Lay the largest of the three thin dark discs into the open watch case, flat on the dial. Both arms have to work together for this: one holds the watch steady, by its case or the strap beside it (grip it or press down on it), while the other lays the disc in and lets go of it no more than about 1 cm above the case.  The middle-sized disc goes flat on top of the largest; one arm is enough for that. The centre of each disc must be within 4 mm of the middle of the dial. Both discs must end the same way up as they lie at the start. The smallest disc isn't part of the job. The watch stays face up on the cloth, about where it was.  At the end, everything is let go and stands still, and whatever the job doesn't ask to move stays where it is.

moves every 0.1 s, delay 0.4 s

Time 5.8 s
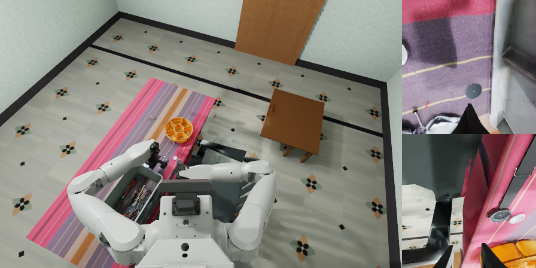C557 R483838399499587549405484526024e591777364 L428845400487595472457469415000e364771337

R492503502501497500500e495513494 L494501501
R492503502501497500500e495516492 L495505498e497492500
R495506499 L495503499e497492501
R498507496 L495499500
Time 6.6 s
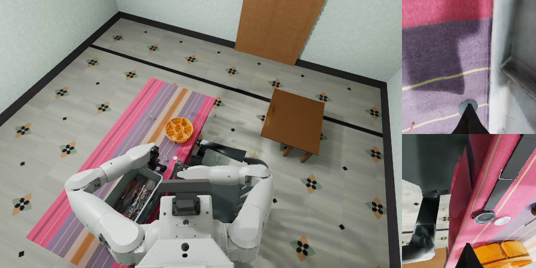C557 R478840400496586552403485519000e588784361 L427850397486595472457468416000e362767338

L498499501
hold
hold
hold
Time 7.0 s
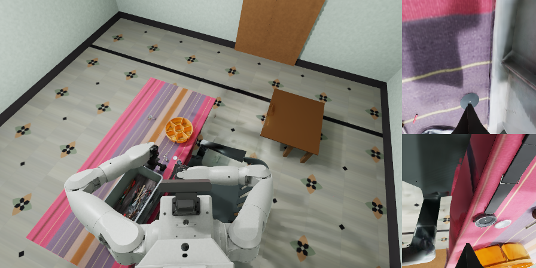C557 R478840400496586552403484519000e588784361 L426849398486595472458469415000e362766338

L495506499
L491512498
L491514498
L493516497
L497516496
L500515497
L506510503
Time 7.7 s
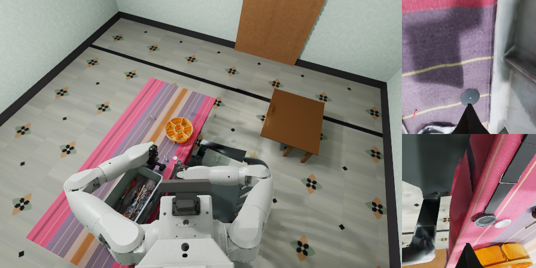C557 R478840400496586552403484519000e588784361 L424850399487595473458470414000e361766338

L511505508
L515503511
L517504512
L516504511
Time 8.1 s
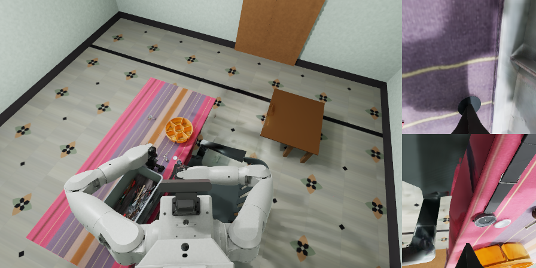C557 R478840400496586552403484519000e588784361 L422855398487595472459469414000e362768337

L516503511
L511497507501501499514
L506490502501501499505
L502490500506500496509
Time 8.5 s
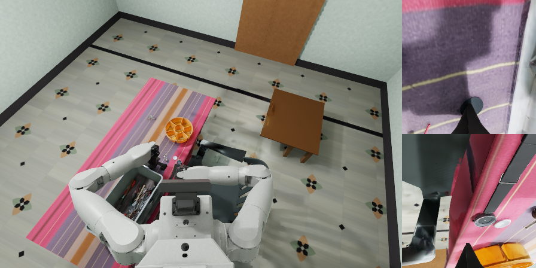C557 R478840400496586552403484519000e588784361 L426855402486595471459468415000e365769341

L501493500510500494505
L499493499513499493521
L498494497514499493516
L498497493512500494517
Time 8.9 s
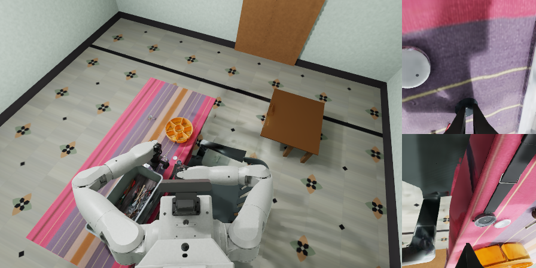C557 R478840400496586552403484519000e588784361 L430853404488596475457472414005e366769341

L498498494509500495510
L499499496505500497505
L499500498
hold
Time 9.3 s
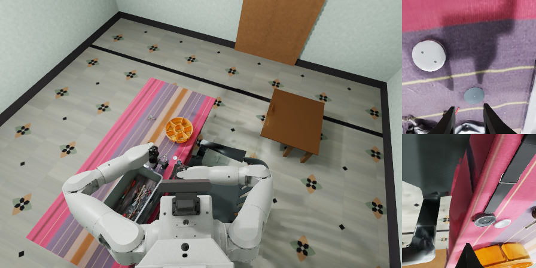C557 R478840400496586552403484519000e588784361 L431850405497600493456492410027e360767335

L502501500
L502501500
L502501500
L502501499
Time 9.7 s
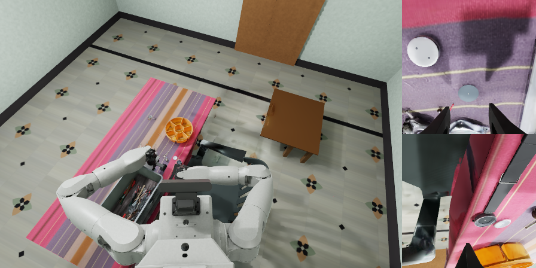C557 R478840400496586552403484519000e588784361 L430849404500600499457499410034e356766331

L502501499
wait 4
L500506500
L500511500
L501512499
L500511499
L499510499
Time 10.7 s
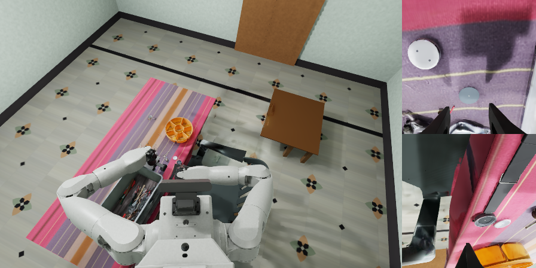C557 R478840400496586552403484519000e588784361 L430849404500600499456500410034e356767331

L499508499
L499508498
L499508499
L499508499
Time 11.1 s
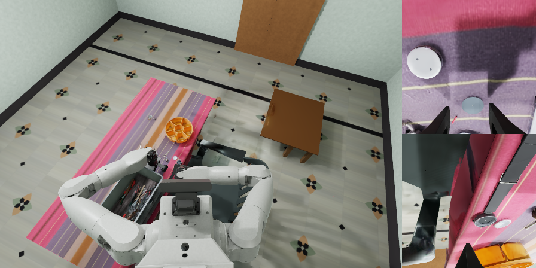C557 R478840400496586552403484519000e588784361 L431853404501600500456500410034e357768331

L499506498
L499503499
L499503499
L499503498
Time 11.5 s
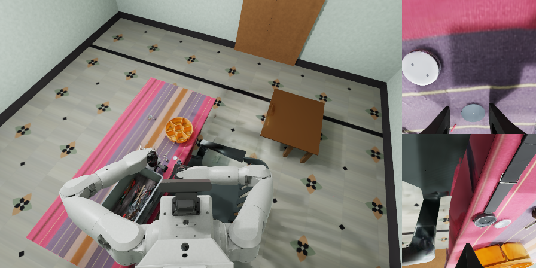C557 R478840400496586552403484519000e588784361 L431855404501600500457500410034e358769331

L499503499
L499504499
L499503499
L499503499
L499503499
L499503499
L499503499
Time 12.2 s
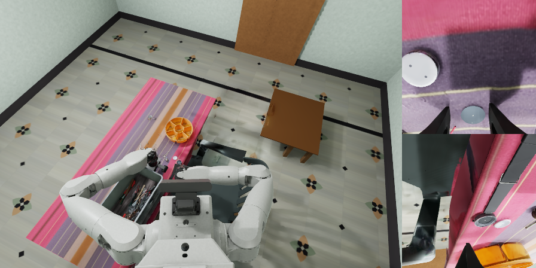C557 R478840400496586552403484519000e588784361 L431855404501600500456500410034e358769331

L499503499
L499503499
L498495499
L497486499
L496491499
L496499500
L497503500
L498505500
L498506500
L499508499
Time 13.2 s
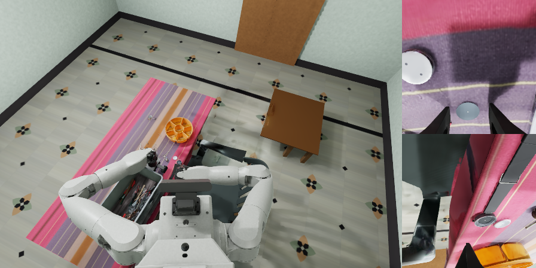C557 R478840400496586552403484519000e588784361 L431854404501600499456500410034e357768331

L500505499
L500504499
L500504499
L500504499
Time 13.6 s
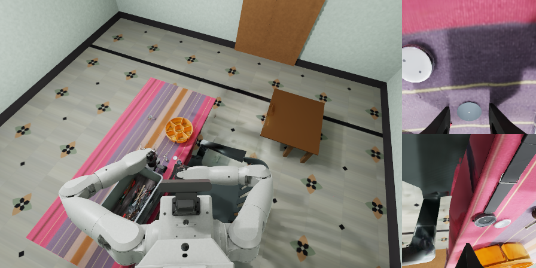C557 R478840400496586552403484519000e588784361 L430855404501600500456500410034e357769331

L500504499
L500504499
L500504499
L500504499
L500504499
L500504499
L500504499
L500504499
L500504499
L500504499500500500483
L500504499500500500483
L499504497499500501492
L499504497
L499503497
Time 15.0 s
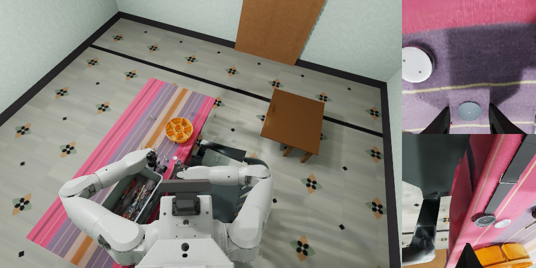C557 R478840400496586552403484519000e588784361 L430855404501600500456500410030e357769331

L499503497
L499503497
L499504497
L500491500
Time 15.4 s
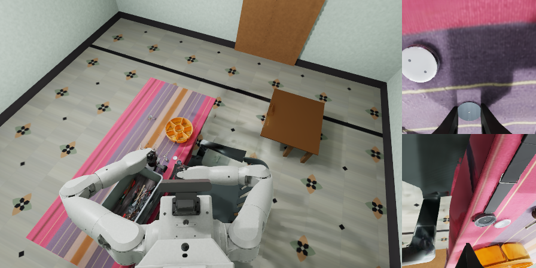C557 R478840400496586552403484519000e588784361 L431855405501600500456501410020e357769331

L501479502
L503470506
L505465512
L504472513
L501484509
L500492504
L499495501
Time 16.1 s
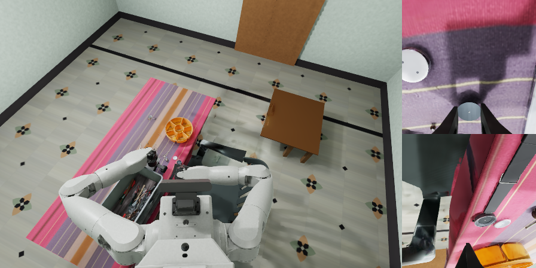C557 R478840400496586552403484519000e588784361 L431852403499600497456497410020e357768332

L499495502
L499495502
L500495502
L501497501
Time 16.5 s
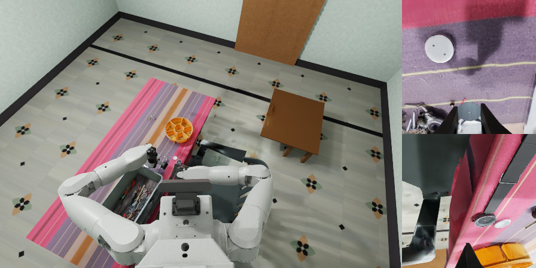C557 R478840400496586552403484519000e588784361 L431847407500600499456499410020e357766333

L501498501
L500498501
hold
L511496511499497500500
L521494521499493500500
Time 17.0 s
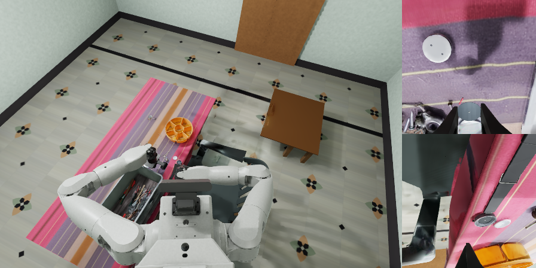C557 R478840400496586552403484519000e588784361 L431846406500600499456499410020e358766333

R495505504 L531492530500492500500
R491510508 L534491529500493500500
R488513510500499500500e487513497 L532492527499493500500
R491508505e492513495 L520495518500496500500
R490512504 L522496514500496501500
R488516507 L527495513499493501500
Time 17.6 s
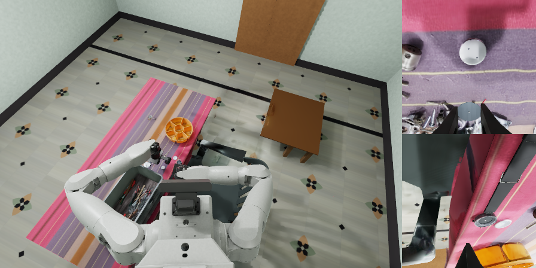C557 R478841401497586552403485519000e587785361 L437844413499600497465497406020e363767339

R484517512500499500500 L537495517499493500500
R488511506 L529495511
R493508502 L529496501
R496508502e496511494 L530499495
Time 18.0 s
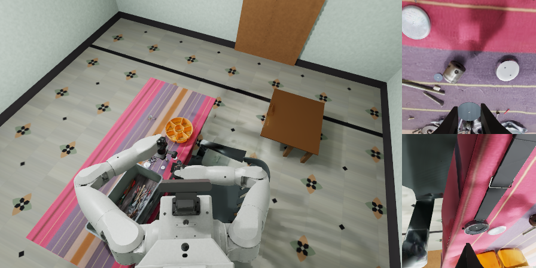C557 R473845406496586552403485519000e582789361 L446843421498600495476495403020e372769348

R497510503e496512493 L535500494
R497510499 L528499495
R497509497 L523502493
R498507500 L518505493
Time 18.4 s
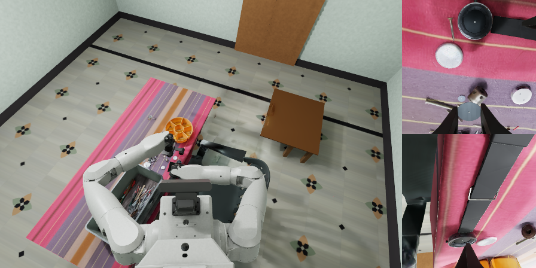C557 R470848408496586552403485517000e578790361 L457841424499600495479495402020e379770354

R499507500 L517506493
R499507499 L517506493
R499505499 L510505495
R499504499 L505508496
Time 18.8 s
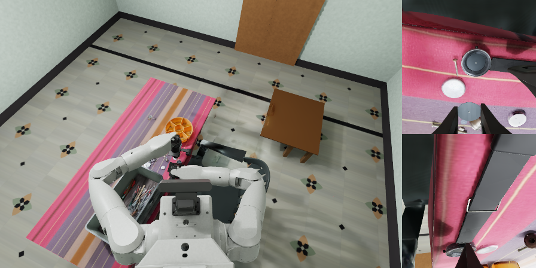C557 R469851408496586552403484518000e577793359 L468841421500600495479495402020e385772357

R500504499e500507494 L502509496
R500505499e500508494 L501510496
R500507497 L501510495
R500506498 L502510496
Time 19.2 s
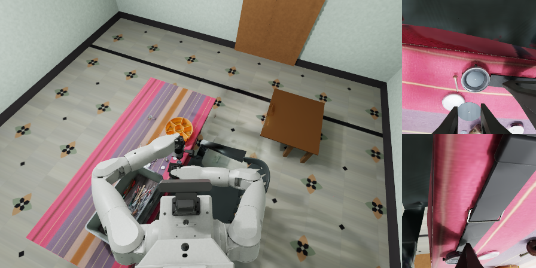C557 R469853408496586551403485518000e576794359 L473841420500600495478495403020e387773358

R500507499 L503510496
R500507498 L503508496
R500507498 L502506497
R501507497 L501503499
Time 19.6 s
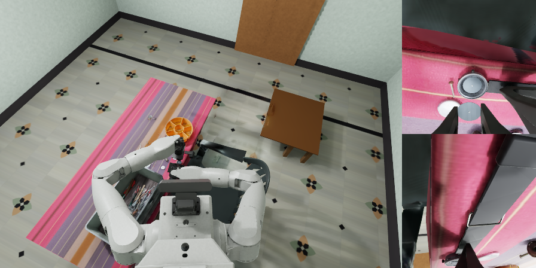C557 R469854409496585552403484518000e576796358 L473844419500600495479495402020e388774357

R501506497 L500502500
R501507497 L500502500
R501507497 L501502500
R501506497
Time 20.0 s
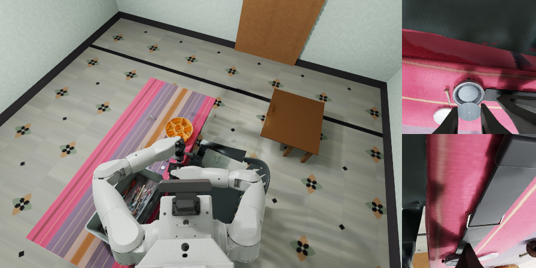C557 R468854409496585552403484518000e576796358 L473846418500600495479495402020e388775357

R501506498
R501506497
R501506497
R501506498
R501506497
R501506497
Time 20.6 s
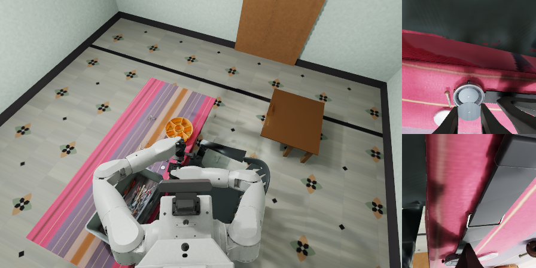C557 R468854409496585553403484517000e576796358 L474846418499600495478495403020e388775357

R501506497
R500506497 L496504500
R500506497 L494507501
R501506497 L494508500
R501506497 L494508501
R501506497 L495507501
R501506497 L497506501
R501506497 L498506500
R501506498 L499507500
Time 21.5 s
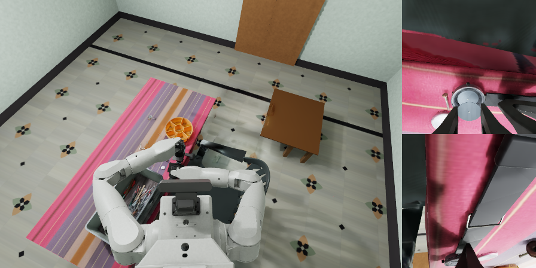C557 R468854409496585553403484517000e576796358 L473849417499600495478495403020e388776356

R500506497 L499506500
R500506497 L499504500
R501506497
R501506498
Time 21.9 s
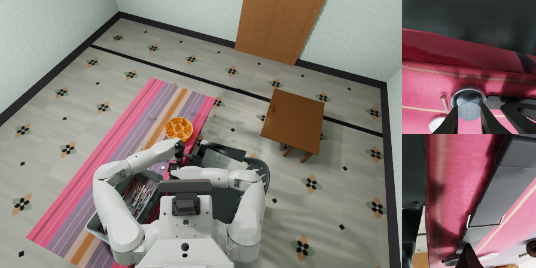C557 R468854409496585553403484517000e576796358 L472851418499600495478495403020e388777356

R501506497
R501506497
R501506497
R501506497
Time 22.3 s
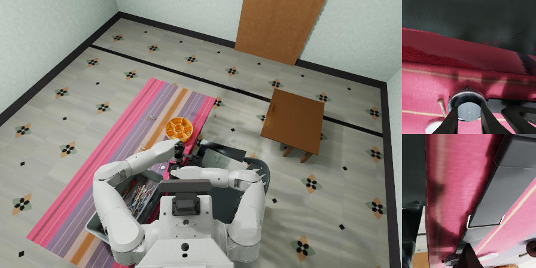C557 R468854409496585553403484517000e576796358 L472853418499600495478495403020e388778355

R500506497
R501506497
R501506497
R501506497
R501506497
R501506497
R501506497 L500499500500500500507
R501506497 L500499500500500500507
R501506497 L501485502500502500505
R500506497 L501471504500504500500
R500506497 L486470506501505500500
R501506498 L472474509503505499500
R501506497 L462484506501504500500
R502498494 L458494504500503501500
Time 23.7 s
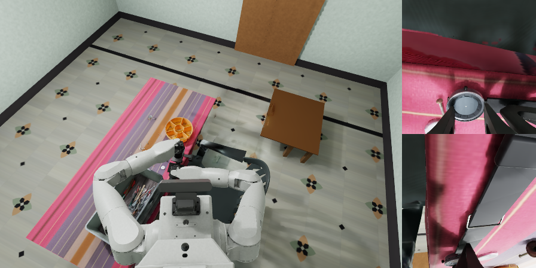C557 R468854409496585553403484517000e576796358 L472851417499600494477494403026e387777355

R504490491 L460499501500504500500
R505484490 L460501500501504500500
R504486495 L473501500
R507483492 L472501501500502500500
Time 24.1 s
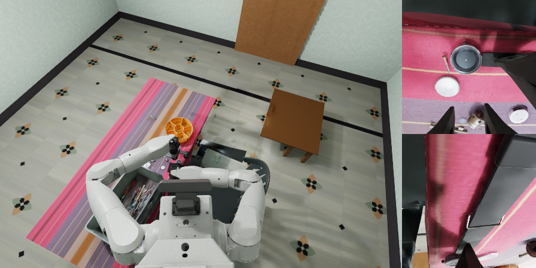C557 R468854409496585553403484517000e576796357 L463842420500600497469497405026e380771354

R511474488 L470501500500504500500
R514469485 L463501500500504500500
R509479493 L470501500
R511482491 L470501500500502500500
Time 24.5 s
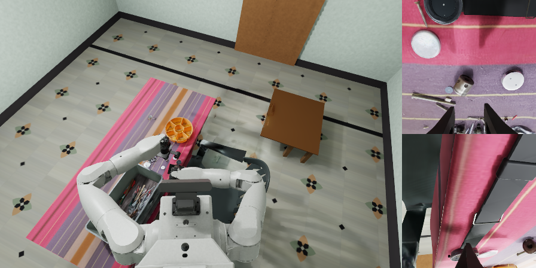C557 R469851404495586551403485517000e578795357 L450842420499600497464497407026e372768348

R515480485 L469501500500504500500
R517476480 L462501500500504500500
R513484489e515486503 L470501500e487500486
R509487494e511485505 L471501500501501500500e488501485
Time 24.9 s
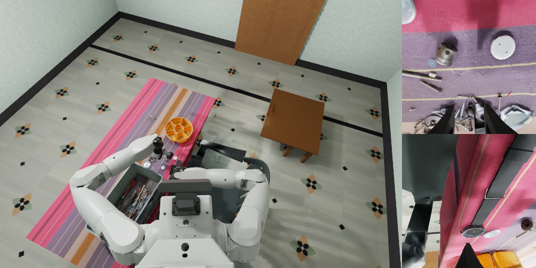C557 R474842400496586551403485517000e584792357 L438842421500600498459498409026e366766343

R509485494 L469503499500503500500
R508484491 L464503498500504500500
R507490494 L472501499
R504495499 L477505499500501501500
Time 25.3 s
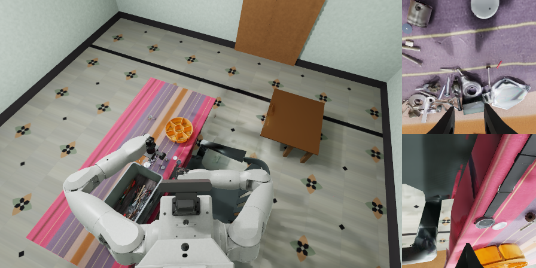C557 R479837393496586550403485517000e589790357 L427842421500600499455499411026e361765338

R502496501 L482509499
R501496501e502493504 L484510498
R501496501e502492504 L486509497499501500500
R501496502 L488509498
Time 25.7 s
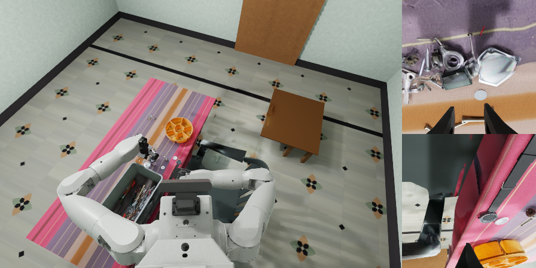C557 R481834391495586551403485517000e592787357 L416842421500600499451499413026e357764334

L492509498
L495509497
L495509497
L494509498
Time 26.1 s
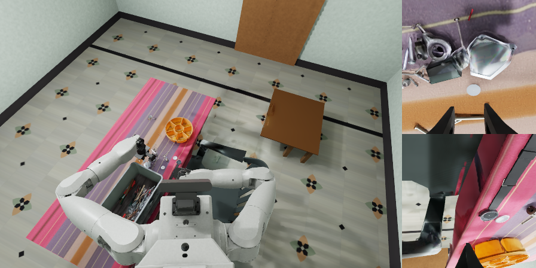C557 R481833391496586551403485517000e592786358 L412845421500600499449499414026e356764332

L494508498
L496507497
L497504498
L498502499
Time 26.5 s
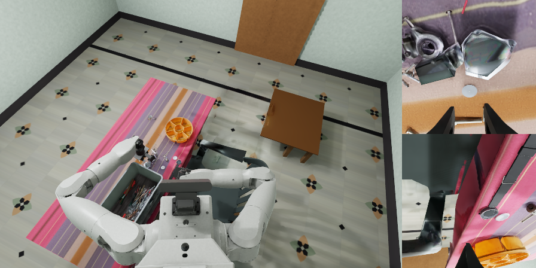C557 R481832391496586552403485517000e592785358 L410848420500600499449499414026e356764331

L498501499
L499501499
L499501499
L499501499
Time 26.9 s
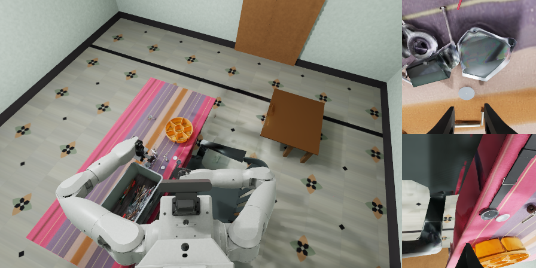C557 R481833391496586551403485517000e592785358 L409850420500600499449499414026e356765331

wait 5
L502505501
L505509501
L506510501
L507509501
L505507502
L502505502
L501506500
